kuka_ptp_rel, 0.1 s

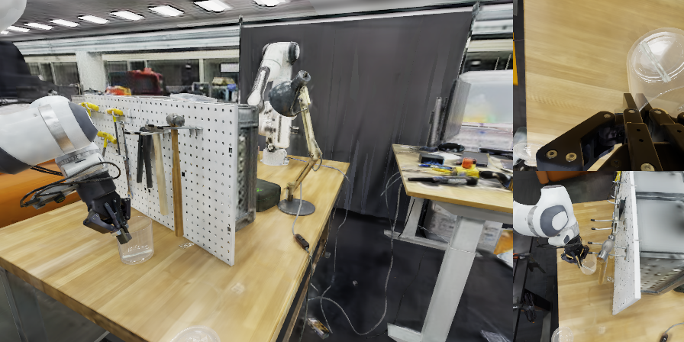R joints 17 21 -5 -140 -56 153 134, 461 56 84, 14 -39 -91, 94 34 0, 6. Camera 150 -494 433, 83 48 -29, 51 -86 3

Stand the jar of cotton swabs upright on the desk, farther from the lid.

PTP_REL {A1 1.20, A2 -0.90, A3 1.70, A4 0.18, A5 2.23, A6 -1.86, A7 0.35}
GRIP(0.0)
